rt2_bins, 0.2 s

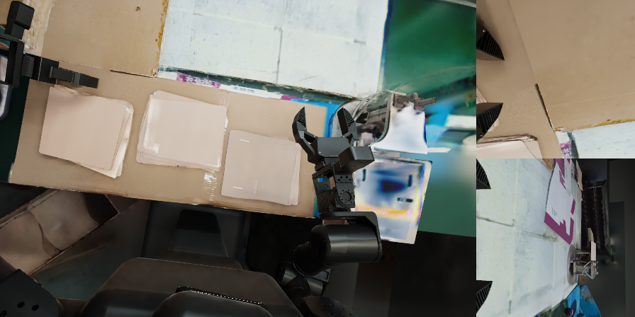R 472 -216 196, 93 18 -31, 19 -98 -2, 94. L 447 371 25, 11 -63 -77, -18 -77 61, 50. Camera 292 49 808, 3 -15 -99, 18 -97 15

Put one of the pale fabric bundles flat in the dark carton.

0 128 128 128 128 128 128 0 126 128 130 128 128 128 120
